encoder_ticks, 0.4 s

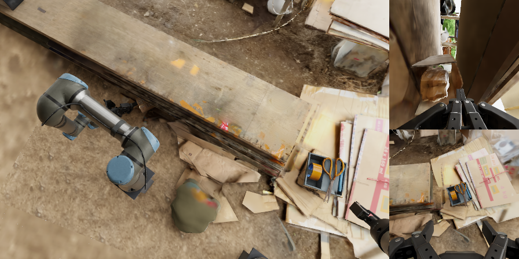R joints -72 -53 -111 -78 84 15, 369 -426 717, 49 2 -87, 1 -100 -1, 88. L joints 1 -169 -89 -114 32 101, 355 709 91, 86 -49 13, -12 6 99, 1. Camera 51 23 1545, 25 18 -95, 59 -81 0
1225,1444,783,1155,2998,2220,88,2060,122,1031,751,2416,3197,1

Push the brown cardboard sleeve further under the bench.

1225,1444,783,1155,2998,2220,88,2023,118,1033,736,2380,3215,0
